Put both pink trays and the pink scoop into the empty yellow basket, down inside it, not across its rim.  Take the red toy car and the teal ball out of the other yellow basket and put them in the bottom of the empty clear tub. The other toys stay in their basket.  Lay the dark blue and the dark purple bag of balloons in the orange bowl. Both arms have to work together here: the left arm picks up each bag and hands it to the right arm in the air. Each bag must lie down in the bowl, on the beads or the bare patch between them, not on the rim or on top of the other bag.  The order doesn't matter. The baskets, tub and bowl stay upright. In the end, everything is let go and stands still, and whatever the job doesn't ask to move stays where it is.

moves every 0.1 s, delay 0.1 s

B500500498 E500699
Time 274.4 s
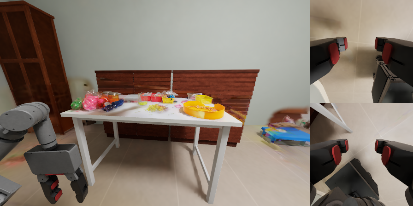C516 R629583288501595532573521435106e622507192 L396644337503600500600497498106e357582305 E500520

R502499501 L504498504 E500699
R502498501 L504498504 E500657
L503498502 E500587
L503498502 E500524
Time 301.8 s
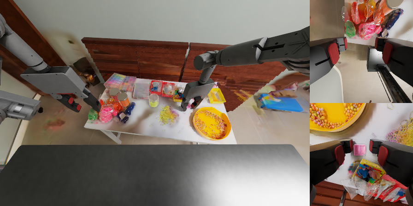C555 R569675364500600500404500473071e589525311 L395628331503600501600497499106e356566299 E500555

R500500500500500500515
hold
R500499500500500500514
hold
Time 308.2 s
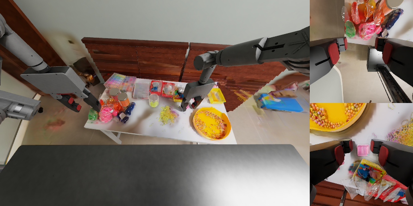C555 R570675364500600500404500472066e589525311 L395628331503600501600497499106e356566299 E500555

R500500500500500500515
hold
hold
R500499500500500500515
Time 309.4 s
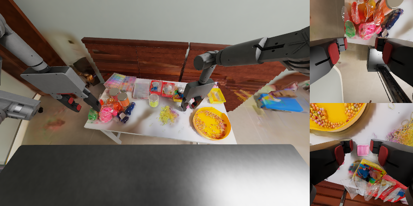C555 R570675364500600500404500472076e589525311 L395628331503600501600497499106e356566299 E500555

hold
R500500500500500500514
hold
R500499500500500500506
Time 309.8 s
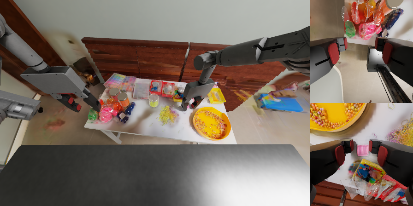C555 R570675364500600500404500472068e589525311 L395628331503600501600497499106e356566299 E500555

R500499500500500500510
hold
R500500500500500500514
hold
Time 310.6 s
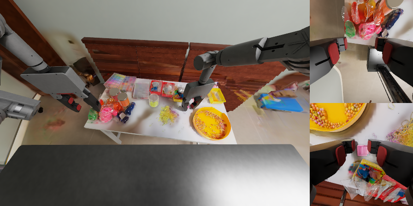C555 R570675364500600500404500472067e589525311 L395628331503600501600497499106e356566299 E500555

hold
hold
R500500500500500500518
hold
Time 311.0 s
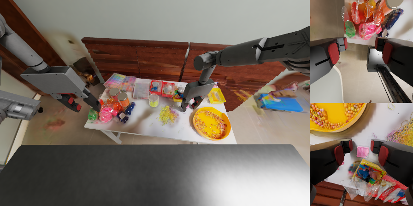C555 R570675363500600500404500472072e589525311 L395628331503600501600497499106e356566299 E500555

R500500500500500500507
R500500500500500500508
hold
R500499500500500500514
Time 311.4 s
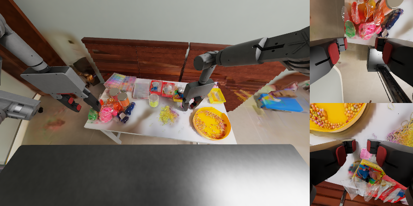C555 R570675363500600500404500472065e589525311 L395628331503600501600497499106e356566299 E500555

hold
R500500500500500500507
R496500505500498500511
R492500510500495500500
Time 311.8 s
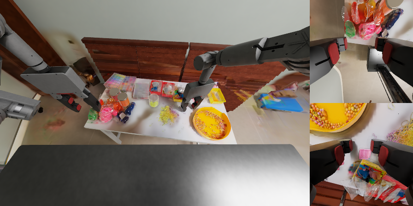C555 R570675364500600500404500472064e588526312 L395628331503600501600497498106e356566299 E500555

R492501513500497500517
R493502514
R496502508
R499501501
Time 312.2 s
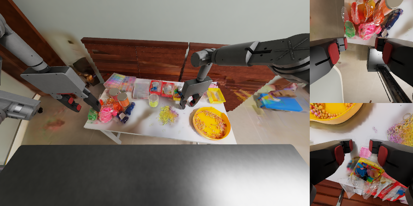C556 R569680368500600500404500471072e588536312 L397634331503600501600497498106e357571299 E500555

hold
hold
hold
hold
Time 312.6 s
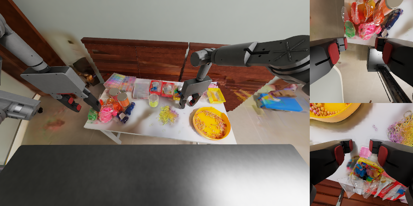C556 R569680369499600500404499471073e587537312 L397634331503600501600497498106e357571299 E500555

hold
hold
hold
hold
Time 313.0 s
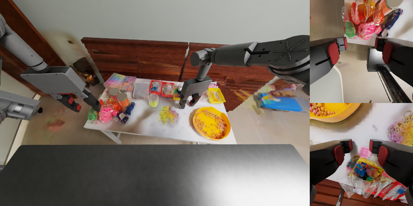C556 R569680369499600500404499471072e587537312 L397634331503600501600497498106e357571299 E500555

hold
hold
hold
hold
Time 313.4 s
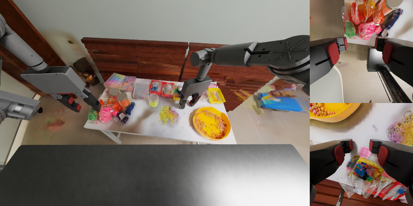C556 R569680369499600500404499471072e587537312 L397634331503600501600497498106e357571299 E500555

hold
hold
hold
hold
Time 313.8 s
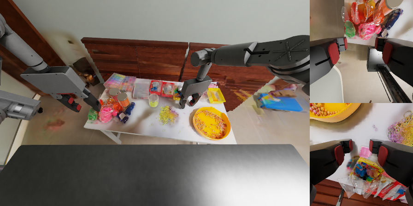C556 R569680369499600500404499471073e587537312 L397634331503600501600497498106e357571299 E500555

hold
hold
hold
hold
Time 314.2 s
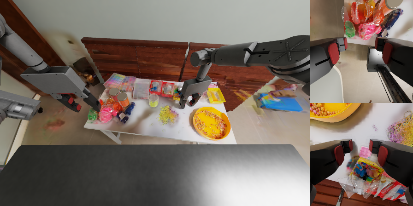C556 R569680369499600500404499471072e587537312 L397634331503600501600497498106e357571299 E500555

hold
hold
hold
hold
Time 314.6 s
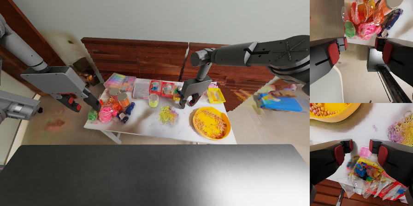C556 R569680369499600500404499471072e587537312 L397634331503600501600497498106e357571299 E500555

hold
hold
hold
hold
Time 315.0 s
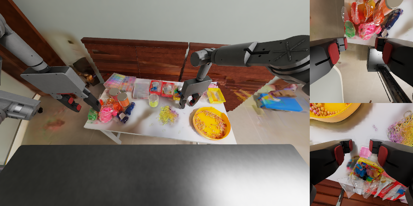C556 R569680369499600500404499471073e587537312 L397634331503600501600497498106e357571299 E500555

hold
hold
hold
hold
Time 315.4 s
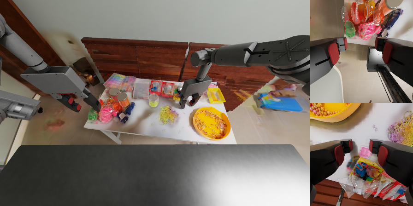C556 R569680369499600500404499471072e587537312 L397634331503600501600497498106e357571299 E500555

hold
hold
hold
hold
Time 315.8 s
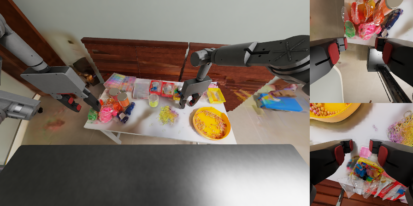C556 R569680369499600500404499471071e587537312 L397634331503600501600497498106e357571299 E500555

hold
hold
hold
hold
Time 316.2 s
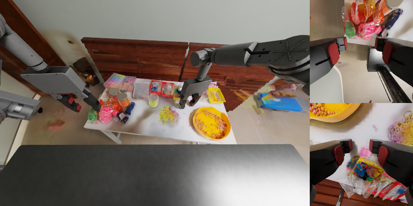C556 R569680369499600500404499471073e587537312 L397634331503600501600497498106e357571299 E500555

hold
hold
hold
hold
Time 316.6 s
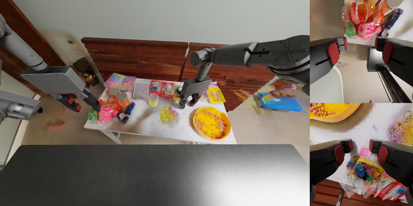C556 R569680369499600500404499471072e587537312 L397634331503600501600497498106e357571299 E500555

hold
hold
hold
hold
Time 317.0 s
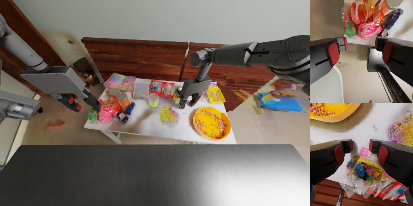C556 R569680369499600500404499471072e587537312 L397634331503600501600497498106e357571299 E500555

hold
hold
hold
hold
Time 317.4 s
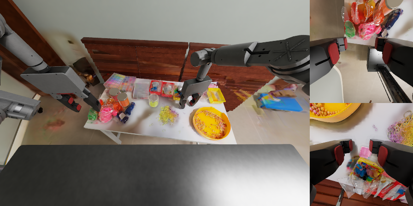C556 R569680369499600500404499471073e587537312 L397634331503600501600497498106e357571299 E500555

hold
hold
hold
hold
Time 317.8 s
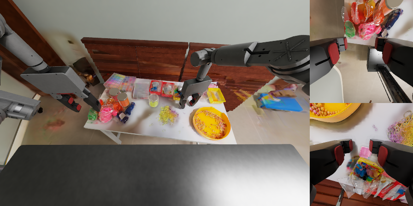C556 R569680369499600500404499471072e587537312 L397634331503600501600497498106e357571299 E500555

R500494499500500500505
R500488499
R500485499500500500517
R500485498500500500526
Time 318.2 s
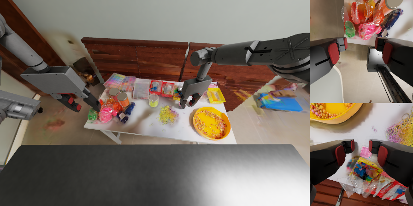C556 R569678368500600500405500470076e588535311 L397634331503600501600497498106e357571299 E500555

R499486498500500500519
R499487498500500500527
R500492499
R500497500
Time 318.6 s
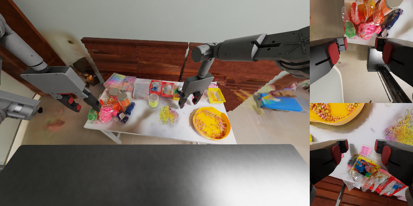C556 R569673367500600500405500470106e588531310 L397634331503600501600497498106e357571299 E500555

hold
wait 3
R500490498 L509503504500501500500
R500479496 L518507508500503500500
R498468493500497500500 L531513513500505501500e514493511
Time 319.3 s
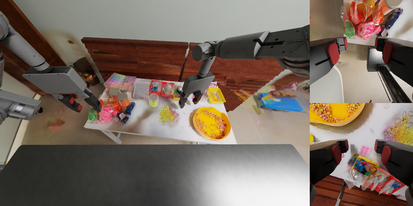C555 R567665368500600500405500469106e587523310 L397629331503600501600497498106e358566300 E500555

R495463489500494500500 L540517516500506501500e521493514
R487466481500481500500 L547519519500506501500
R481472474500470500500 L550519521500506501500
R478475472500467500500 L551520521500507501500
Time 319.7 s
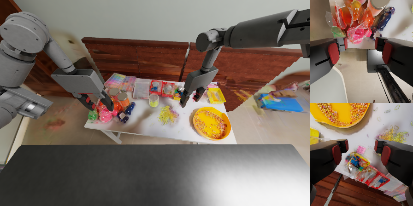C555 R564652361500600499413500452106e588512306 L414637338502600500599498490106e368566306 E500555

R478475473500468500500 L551520521500507501500
R483480479501474500500 L547519520500507502500
R487486484501481500500 L543517518500506501500e549505507
R494493492500491500500 L532512513500505501500e540508503
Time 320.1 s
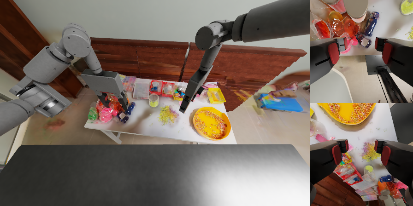C555 R555643350500600499440499420106e589503300 L434645347500600499598500480106e386566311 E500555

R499497498 L524508509500503501500
L512504505
L503501502
hold
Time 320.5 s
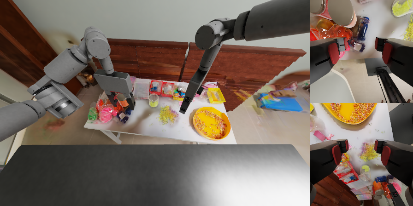C555 R554642348500600499444499417106e589501299 L443649350500600499597500476106e397567312 E500555

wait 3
L503507502501503502500
L506513503502506504500
L510520505503508506500
L512525505504510508500e530517495
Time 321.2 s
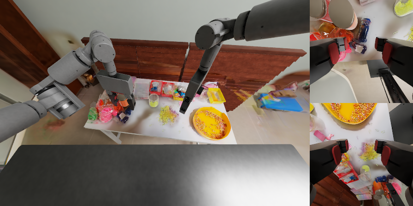C555 R554642348500600499444499417106e589501299 L443652352495600502596505471106e400568312 E500555

L510521505503508507500e529518493
L508516503502506505500
L505507501501503502500
hold
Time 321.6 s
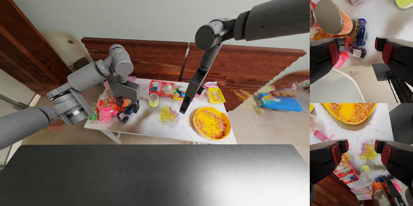C555 R554642348500600499444499417106e589501299 L448660353487599506591514462106e409573311 E500555

hold
hold
L500500500500500500495
L500500499500500500495
L500500499500500500495
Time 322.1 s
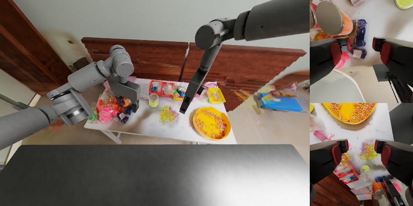C555 R554642348500600499444499417106e589501299 L447660354487599506591515461091e409573311 E500555

L500501500500500500495e506507497
L500503500500500501495e507509496
L500506499500501501495
L498515501500500500508
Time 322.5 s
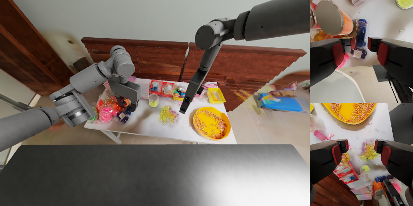C555 R554642348500600499444499417106e589501299 L447661354486599506591515461073e410576310 E500555

L496525501500500500495
L496526501500500500526
L497523501500500500495
L497518502500500500519
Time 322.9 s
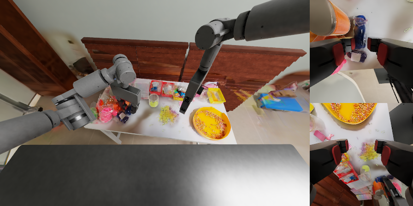C555 R554642348500600499444499417106e589501299 L447670354487599506591515461066e409580308 E500555

L497516501500500500495e502514493
L498509500500500500495e504512494
L500503499500500500495
L500500500500500500495
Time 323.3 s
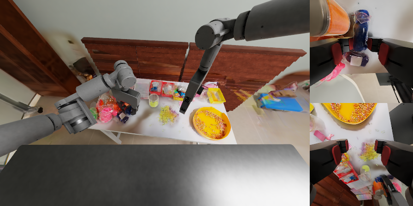C555 R554642348500600499444499417106e589501299 L445676354486599506591515461056e409584306 E500555

L500500500500500500495
L500500500500500500495
L500499500500500500495
L500499500500500500495
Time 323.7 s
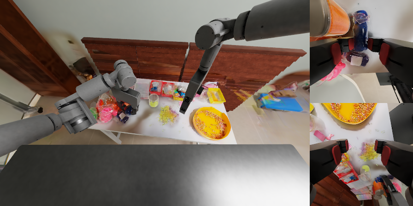C555 R554642348500600499444499417106e589501299 L445675354486599506591515461040e409584306 E500555

L500500500500500500495
L500500500500500500495
L500500500500500500495
L500500500500500500495e504503498
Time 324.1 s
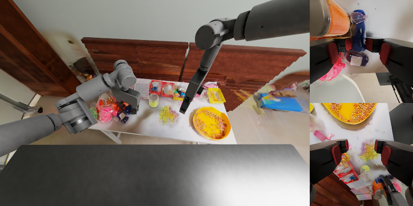C555 R554642348500600499444499417106e589501299 L445675354486599506591515461028e409584306 E500555

L500500500500500500495e504504497
L500500500500500500509
L500499500
L499497497
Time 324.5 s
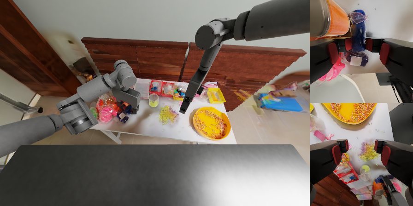C555 R554642348500600499444499417106e589501299 L445676355486599506591515461028e410585306 E500555

L498495494
L497491491
L496488489
L497492493
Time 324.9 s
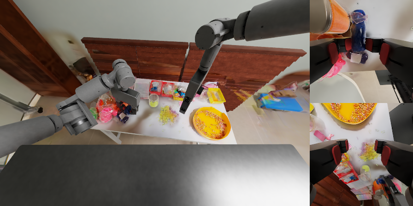C555 R554642348500600499444499417106e589501299 L445672352486599507591515460027e410586306 E500555

L499498498
hold
hold
R491495499 L501488498500500500490
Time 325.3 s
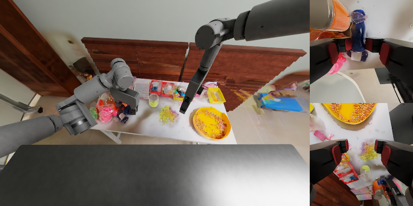C555 R554642348500600499444499417106e588501298 L445671351486599507590515460027e409586306 E500555

R482490498 L502477496
R468483497 L501469494
R458478495 L503464494
R451478493500496501500 L505456492
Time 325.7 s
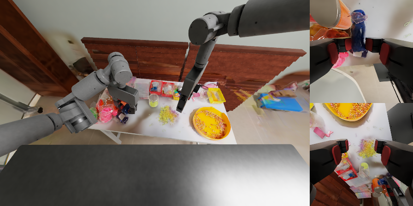C555 R546636348500600500444500417106e583501297 L444662349486599506591516461027e410582307 E500555

R450479493500493502500 L508450490e506465511
R452482493501482506500 L520464492498513497490e498467511
R454485493501472510500 L530479494496527494490
R456487495503470511500 L537491496496532492490
